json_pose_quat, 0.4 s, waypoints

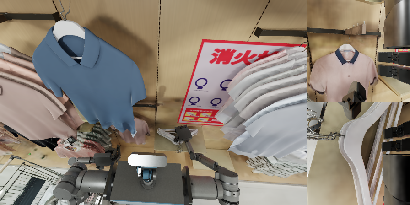R 510 -261 140, 4 1 -100, -86 50 -3, 72, tips -106 -35 153, -142 -111 152, -119 -130 153, -52 -80 42, -35 -101 41. L 277 335 312, 95 6 -32, 24 -79 56, 56, tips -107 51 145, -125 107 147, -103 127 148, -47 84 39, -29 104 39. Camera -119 -30 1387, 66 3 -75, 5 -100 0
{"right": {"position": [0.510, -0.261, 0.140], "rotation": [0.019, -0.498, 0.867, -0.003], "gripper": 0.072, "thumb": [-0.106, -0.035, 0.153], "index": [-0.142, -0.111, 0.152], "middle": [-0.119, -0.130, 0.153], "ring": [-0.052, -0.080, 0.042], "little": [-0.035, -0.101, 0.041]}, "left": {"position": [0.277, 0.335, 0.312], "rotation": [0.166, 0.764, 0.277, 0.559], "gripper": 0.056, "thumb": [-0.107, 0.051, 0.145], "index": [-0.125, 0.107, 0.147], "middle": [-0.103, 0.127, 0.148], "ring": [-0.047, 0.084, 0.039], "little": [-0.029, 0.104, 0.039]}}

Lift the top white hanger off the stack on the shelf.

{"right": {"position": [0.505, -0.266, 0.097], "rotation": [0.021, -0.499, 0.867, -0.007], "gripper": 0.069}, "left": {"gripper": 0.054}}
